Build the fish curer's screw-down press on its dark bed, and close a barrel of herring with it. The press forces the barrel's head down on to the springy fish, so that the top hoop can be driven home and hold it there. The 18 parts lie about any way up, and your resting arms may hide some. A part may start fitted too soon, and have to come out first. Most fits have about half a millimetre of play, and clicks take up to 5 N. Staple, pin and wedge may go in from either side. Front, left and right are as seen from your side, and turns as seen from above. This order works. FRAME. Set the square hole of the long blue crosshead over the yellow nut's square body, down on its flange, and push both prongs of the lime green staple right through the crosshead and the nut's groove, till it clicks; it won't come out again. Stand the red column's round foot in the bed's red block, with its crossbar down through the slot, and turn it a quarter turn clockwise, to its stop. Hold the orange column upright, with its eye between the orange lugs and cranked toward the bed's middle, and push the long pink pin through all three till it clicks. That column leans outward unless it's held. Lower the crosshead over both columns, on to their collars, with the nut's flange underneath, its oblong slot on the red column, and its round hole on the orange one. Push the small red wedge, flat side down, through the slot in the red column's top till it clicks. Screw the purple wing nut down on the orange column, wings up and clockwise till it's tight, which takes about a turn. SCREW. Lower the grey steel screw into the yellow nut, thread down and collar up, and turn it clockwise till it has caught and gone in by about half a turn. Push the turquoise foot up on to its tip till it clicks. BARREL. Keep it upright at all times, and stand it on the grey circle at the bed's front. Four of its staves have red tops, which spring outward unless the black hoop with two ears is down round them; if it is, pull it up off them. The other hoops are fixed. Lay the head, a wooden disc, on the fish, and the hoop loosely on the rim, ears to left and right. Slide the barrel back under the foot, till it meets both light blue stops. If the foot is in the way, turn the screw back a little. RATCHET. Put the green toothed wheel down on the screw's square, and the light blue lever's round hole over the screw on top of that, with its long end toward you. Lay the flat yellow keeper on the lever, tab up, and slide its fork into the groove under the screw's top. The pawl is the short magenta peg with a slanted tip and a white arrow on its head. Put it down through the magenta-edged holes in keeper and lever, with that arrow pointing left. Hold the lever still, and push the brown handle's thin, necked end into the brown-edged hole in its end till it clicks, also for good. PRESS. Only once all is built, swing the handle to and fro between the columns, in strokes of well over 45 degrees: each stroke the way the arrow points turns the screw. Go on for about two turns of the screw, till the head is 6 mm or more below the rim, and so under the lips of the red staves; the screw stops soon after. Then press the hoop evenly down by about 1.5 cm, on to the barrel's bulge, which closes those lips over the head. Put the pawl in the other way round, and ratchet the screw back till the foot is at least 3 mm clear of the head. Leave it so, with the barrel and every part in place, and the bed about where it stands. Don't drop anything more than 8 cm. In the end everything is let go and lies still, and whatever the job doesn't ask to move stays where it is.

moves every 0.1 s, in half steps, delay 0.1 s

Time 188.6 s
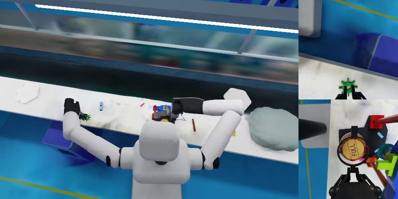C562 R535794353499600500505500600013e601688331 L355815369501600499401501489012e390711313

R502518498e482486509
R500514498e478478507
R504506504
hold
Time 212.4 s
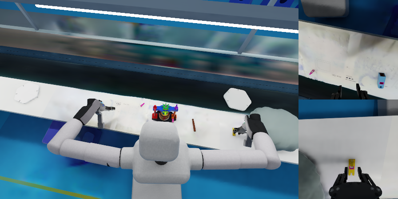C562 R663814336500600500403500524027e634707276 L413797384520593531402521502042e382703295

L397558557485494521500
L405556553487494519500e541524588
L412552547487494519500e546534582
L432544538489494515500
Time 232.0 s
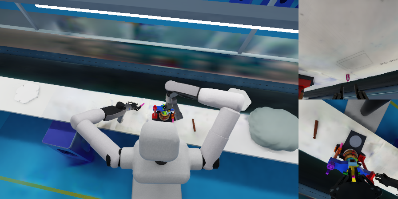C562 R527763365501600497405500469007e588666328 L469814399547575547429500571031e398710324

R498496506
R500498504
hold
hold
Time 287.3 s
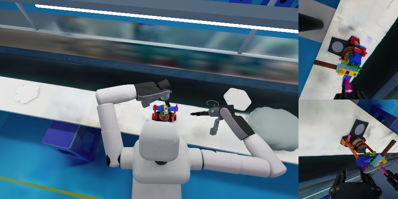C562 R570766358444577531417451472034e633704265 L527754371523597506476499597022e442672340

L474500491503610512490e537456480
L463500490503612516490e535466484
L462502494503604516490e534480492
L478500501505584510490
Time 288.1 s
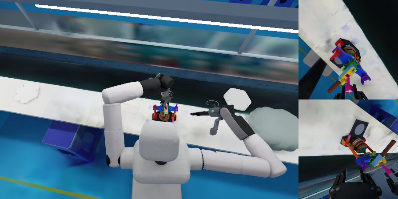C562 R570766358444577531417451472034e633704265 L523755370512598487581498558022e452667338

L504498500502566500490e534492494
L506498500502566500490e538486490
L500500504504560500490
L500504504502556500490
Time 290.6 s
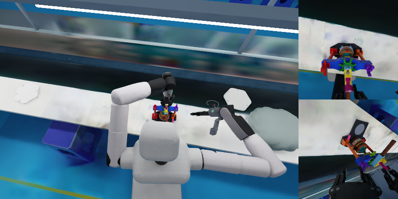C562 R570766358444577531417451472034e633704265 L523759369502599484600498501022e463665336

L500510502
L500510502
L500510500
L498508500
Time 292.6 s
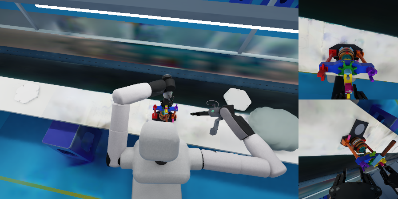C562 R570766358444577531417451472034e633704265 L524765370502599484600498501023e463668338

L500500500500500500517
hold
hold
hold
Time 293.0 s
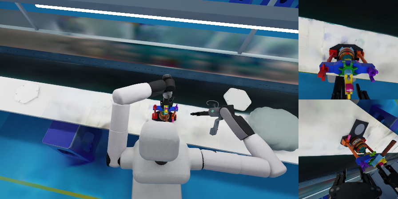C562 R570766358444577531417451472034e633704265 L523765370502599484600498501040e463667337

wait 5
L500492502
L500482502
L498454508507496490500
L499432514517494479500
L485448511511476481500
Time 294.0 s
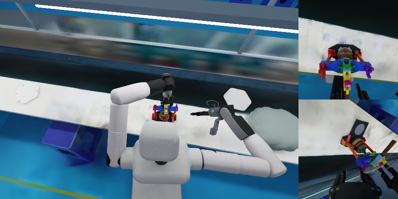C562 R570766358444577531417451472034e633704265 L524759371508599487600492503040e460665336

L476476501499460488500
L470498498492452494500
L470504498490452497500
R494500502498500498500 L468508498490452497500
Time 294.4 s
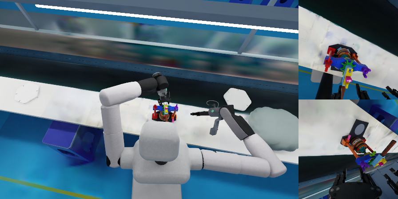C562 R570766358444577531417451472034e633704265 L520754371519598491594484531040e450659333

R486500503496500496500 L468508498490452497500e448512505
R468498508491502490500 L468506498488452499500e444518507
R455496512489504487500 L474506493486452495500
R429492518487504479500 L474508493488452495500
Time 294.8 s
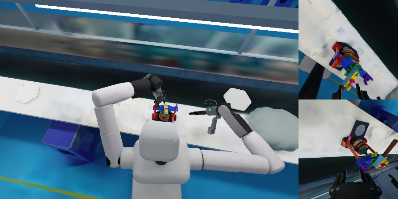C562 R566767360450582527414455478034e633705274 L514755371526596491574486566040e440661333

R417494522483504475500 L470508496488452497500
R394482509476506469500e468522664 L470506496488452497500e450516497
R382470500474508463500e442506689 L470506498490450497500e444522497
R380454468474506463500e431452672 L474508493488452495500
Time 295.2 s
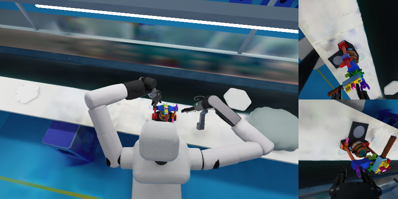C562 R551765363468593518405469491034e628704296 L509756371531595495544490589040e431662331

R387440442478504465500e417378640 L474508493488452495500
R412464456488502467500 L472508495488452497500
R429496476490506466500 L470508494488452497500
R439522483491504474500e400424575 L472506495486452497500e448532493
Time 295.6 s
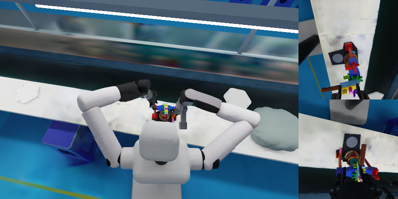C562 R533760353487599505401487499034e615692319 L504757371535594498515497599040e423665330

R454528494493502480500 L470506496484454495500e446538493
R472522499495502486500 L476506493482454491500
R480516499498502492500 L474508493480454493500
R492508498e472462501 L474508495480456493500
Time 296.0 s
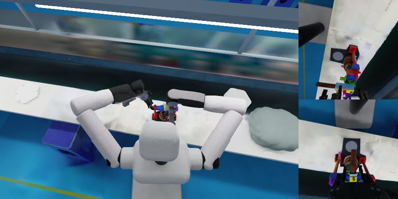C562 R524764352499600500400499502034e600682330 L499758370539592500480509598040e414671328

R498504498e480452491 L472508495478456493500
R506496508 L472508495478456493500
R504496504 L472508497478456491500
Re486466491 L472508495478456491500
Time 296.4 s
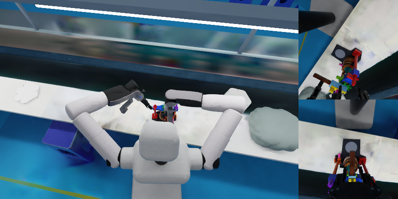C562 R523765351500600500400500502034e597677330 L494759370545589499451525584040e407675324

Re479456487 L470510496478456493500
R504496506 L470508496478456493500
L470508496478456493500
Re477460487 L470508498478456493500
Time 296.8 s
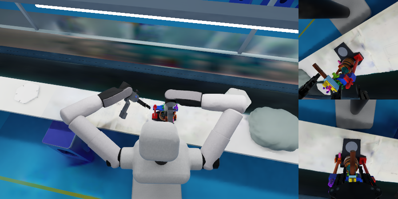C562 R523764352500600500400500502034e595671328 L488760369551586500428543555040e400678319

Re473452483 L470508498478456493500e467524472
R506498504 L470508500480456493500e462534468
L474506495478456491500
Re479468489 L474506495478456491500
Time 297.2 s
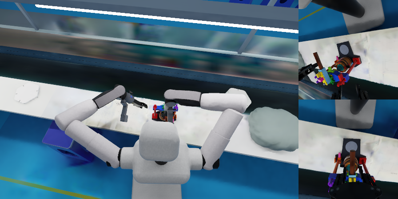C562 R523765352500600500400500502034e592667327 L483761369554584503419552526040e395681314

Re475464485 L472506497478456491500e466538464
L472508495476458491500e464550464
L476508495473458489500
L476508495471460489500
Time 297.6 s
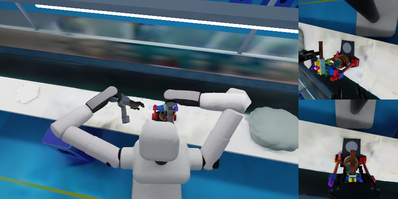C562 R523765352500600500400500502034e590664325 L478762369558581507419558490040e389687307

Re484480493 L474508495469460490500
Re484480493 L472506497469460490500e478540471
L470506500469462490500e480546469
L472508499469462488500
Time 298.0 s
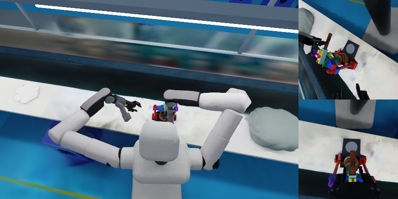C562 R523765351500600500400500502034e589662324 L472763368563577506434558452040e385693301

L472510499467462488500
L472508499467462488500
L470510500467462490500
L470508498467462490500
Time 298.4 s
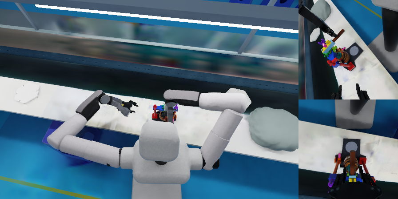C562 R523765351500600500400500502034e589661324 L467764368568573506456548424040e383698295

L470508498467462488500e490528466
L470508500469462488500e490528466
L470510500467460488500
L472508497467462490500
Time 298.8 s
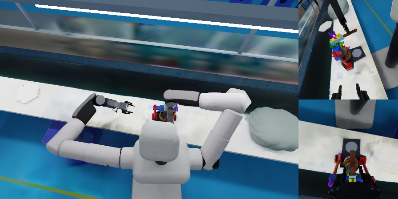C562 R523765351500600500400500502034e589661324 L462764368572569509479533408040e381701290

L472508497467462490500
L474508497469466490500
L476508495473468489500
L480508497478474493500
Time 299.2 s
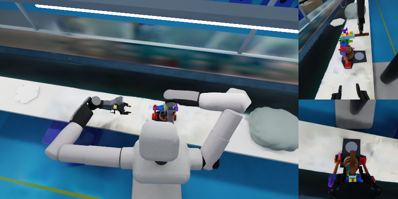C562 R523765351500600500400500502034e589661324 L457765368574566513506512401040e380704285

L486506497482480495500
L492504496488486497500
L494502498494492496500
hold
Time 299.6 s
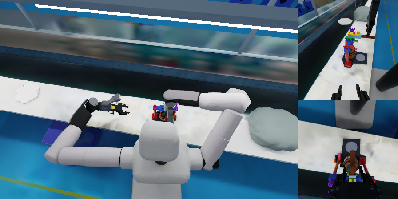C562 R523765351500600500400500502034e589661324 L454766368575564515519501402040e380705282

hold
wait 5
R500510500
R500518500
R500538500
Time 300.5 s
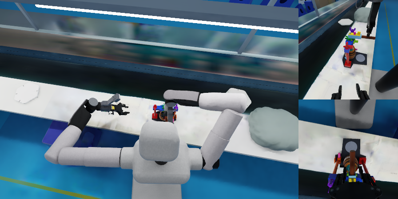C562 R523766352499600500400499502034e588662325 L454766368575564515520500402040e380705281

R500552500
R502546496
R502532496e505532520
R526516501498486498500e532532506
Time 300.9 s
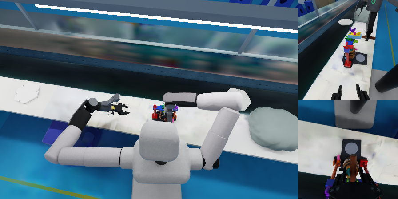C562 R523774352500600501400500502034e589666327 L454766368575564515520500402040e380705281

R548506504498472500500
R579502526498452502500
R599500547498436502500
R581500556500450500500e569560486
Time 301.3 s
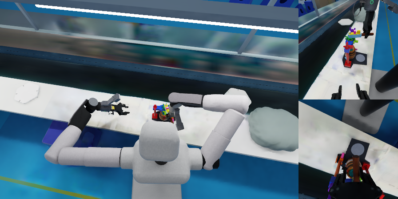C562 R535774355500600500404500472034e597671326 L454766368575564515520500402040e380705281

R551500549500466500500e548560498
R509502516498492504500
R490502491500516502500
R462502464500536500500
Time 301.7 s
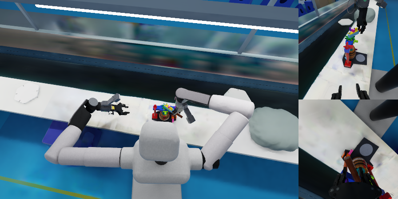C562 R543774361500600499410500456034e604678325 L454766368575564515520500402040e380705281

R439500451500548498500
R410500457502560498500
R388500468502568498500
R378500500500570496500
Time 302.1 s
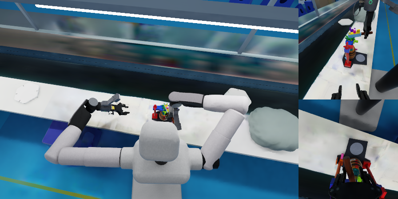C562 R525774352499600499400499502034e592672329 L454766368575564515520500402040e380705281

R375500530500570498500
R397502555502566498500
R421504560500558498500
R453504550500540500500
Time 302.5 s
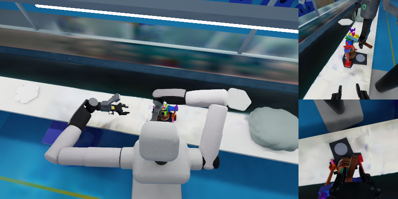C562 R505774361501600499412501548034e575673337 L454766368575564515520500402040e380705281

R472502535500524502500
R496502506500504500500
R509500486500488500500
R536500458500466500500
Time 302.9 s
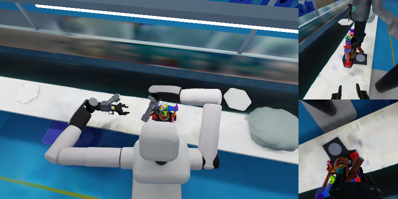C562 R502775364500600500416500554034e571675338 L454766368575564515520500402040e380705281

R557498445500450500500
R593498443500436500500
R616496454500428500500
R630496487500428500500
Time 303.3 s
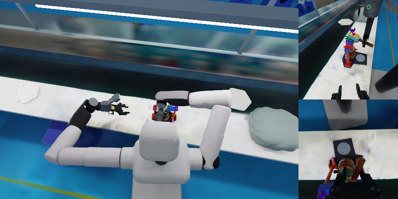C562 R518775353500600500400500509034e585672332 L454766368575564515520500402040e380705281

R631496515500428500500
R608496541498440500500
R585498550498448502500
R550500547500464502500
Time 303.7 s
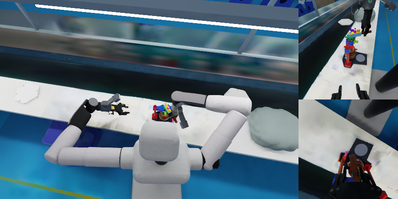C562 R540774359501600500408501460034e601674325 L454766368575564515520500402040e380705281

R528502531498480502500
R500500506500500502500
R487502487500516502500
R462500464500534498500
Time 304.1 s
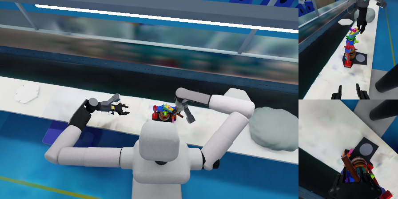C562 R543774361499600499410499456034e604677325 L454766368575564515520500402040e380705281

R441500451500550498500
R412498456502560498500e438476531
R388500468502568498500e416488544
R374500498500570498500
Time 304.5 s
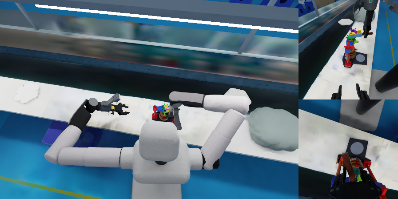C562 R528774353499600500400499496034e595672328 L454766368575564515520500402040e380705281

R375502528500572498500
R399502555500566498500
R421504560500556498500
R453504552500540500500
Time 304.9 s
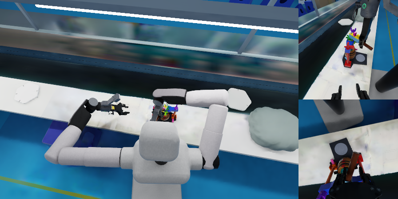C562 R506774359500600499410501544034e576673336 L454766368575564515520500402040e380705281

R470502536500524500500
R496502506500504500500
R509502484500488500500
R536500456500466500500e533474482
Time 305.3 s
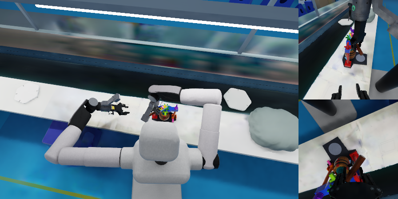C562 R502774364500600499416501554034e571675338 L454766368575564515520500402040e380705281

R557498445500450500500e551466471
R595496447500436500500
R618496456500428500500
R630496487500428500500
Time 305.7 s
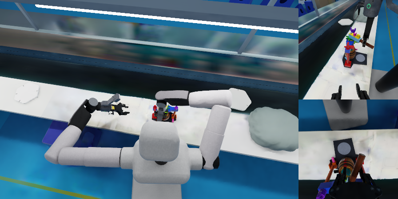C562 R515774354500600500401500516034e582671333 L454766368575564515520500402040e380705281

R629494513500428502500
R608496541500440502500
R585498550498448502500e569552480
R550500545498464500500e542548496
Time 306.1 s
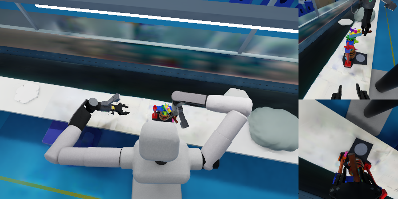C562 R541773359501600500408501460034e602674325 L454766368575564515520500402040e380705281

R526504533498480502500
R509502518500490502500
R504502508
hold
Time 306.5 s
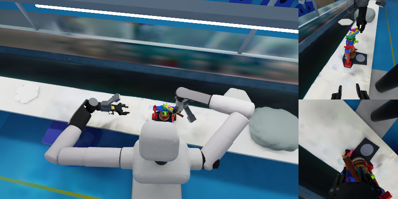C562 R544773363500600499413500451034e606679324 L454766368575564515520500402040e380705281

hold
hold
R496502494500506500500
R489504485500512500500
R472502467500524498500
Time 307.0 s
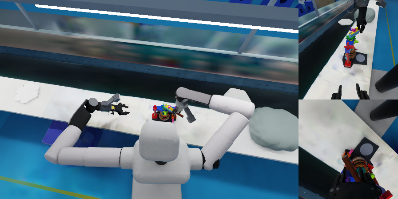C562 R543774361500600499410499456034e605678325 L454766368575564515520500402040e380705281

R458500456500536498500
R436498453502546498500
R418500456502554498500
R399500475500560498500
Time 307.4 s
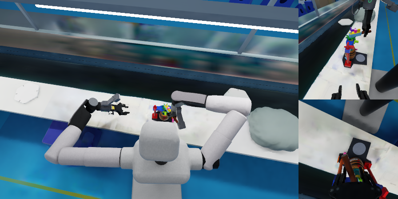C562 R532774354499600499401499485034e598674327 L454766368575564515520500402040e380705281

R388500494500562498500
R391500524502560498500
R402502541500558498500
R425502552500552498500
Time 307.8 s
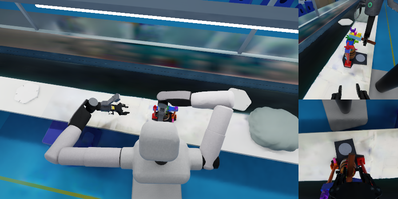C562 R509774356500600500407500536034e580673335 L454766368575564515520500402040e380705281

R443502551500544498500
R466502538500530500500
R479502525500518500500
R500502500500500500500e492490496
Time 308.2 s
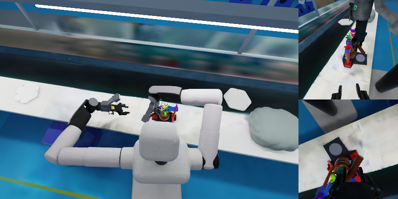C562 R501774364500600500417500555034e571675338 L454766368575564515520500402040e380705281

R511500479500486500500e503480490
R540498456500464498500
R559498443500450500500
R593498445500436500500
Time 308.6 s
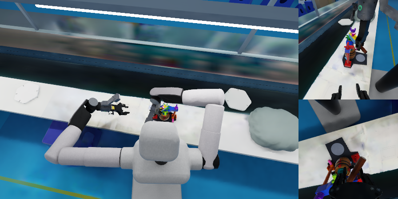C562 R505774359500600500409500541034e574672336 L454766368575564515520500402040e380705281

R616496452500428500500
R629496483500428500500
R631496511498428500500
R608496539498438500500
